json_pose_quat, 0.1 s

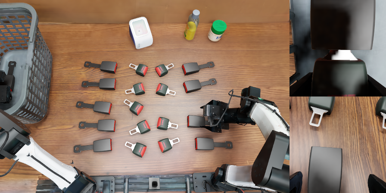R 246 -212 68, 19 68 -71, 98 -10 16, 72. L 359 613 62, 18 15 -97, 5 -99 -14, 51. Camera 35 46 888, 35 -3 -94, -4 -100 1
{"right": {"position": [0.246, -0.212, 0.068], "rotation": [0.193, -0.666, -0.642, -0.328], "gripper": 0.072}, "left": {"position": [0.359, 0.613, 0.062], "rotation": [0.074, -0.993, -0.016, -0.092], "gripper": 0.051}}

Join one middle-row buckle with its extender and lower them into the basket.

{"right": {"gripper": 0.073}, "left": {"position": [0.355, 0.604, 0.023], "rotation": [0.055, -0.997, -0.016, -0.049], "gripper": 0.030}}
